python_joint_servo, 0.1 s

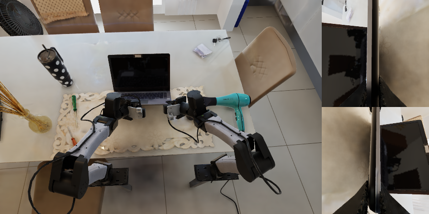R joints 25 78 38 8 -23 -72, 321 -45 159, 54 68 -49, 67 0 75, 13. L joints -16 72 37 -2 21 79, 327 112 154, 61 -56 -56, -67 0 -74, 13. Camera -123 21 996, 45 -3 -89, -5 -100 1
right.servo_j([0.440, 1.355, 0.663, 0.139, -0.403, -1.256])
right.gripper.move(0.013)
left.servo_j([-0.273, 1.248, 0.649, -0.043, 0.374, 1.373])
left.gripper.move(0.013)

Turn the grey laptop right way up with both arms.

right.servo_j([0.499, 1.353, 0.505, 0.458, -0.227, -1.302])
right.gripper.move(0.000)
left.servo_j([-0.324, 1.212, 0.443, 0.330, 0.281, 1.386])
left.gripper.move(0.000)
